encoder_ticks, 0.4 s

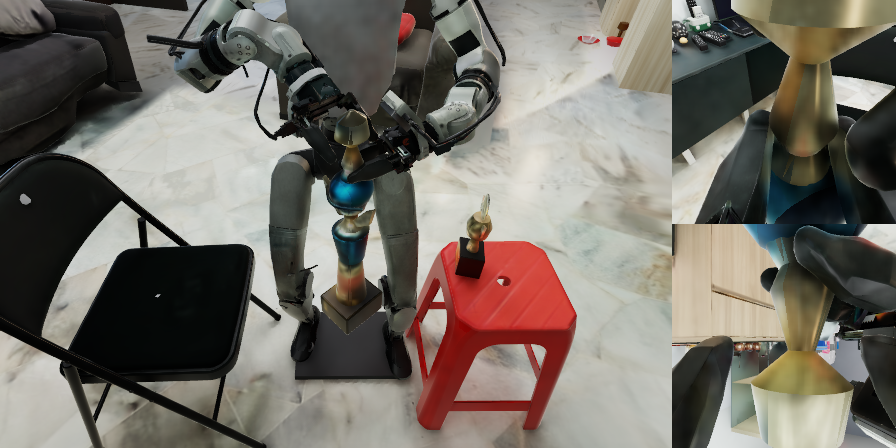R joints -37 -39 30 -33 -94 -58 40, 296 7 483, 65 56 -51, -65 76 1, 68. L joints -17 34 -25 -2 -29 10 -43, 295 10 436, 34 -91 -22, -94 -35 0, 29. Camera 803 -11 798, -73 -1 -68, 0 100 -1
1632,1602,2391,1669,977,1385,2507,68,1857,2440,1759,2021,1722,2167,1554,29

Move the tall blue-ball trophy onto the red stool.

1742,1352,2149,1442,1335,1402,2608,68,1857,2440,1760,2021,1721,2166,1554,0
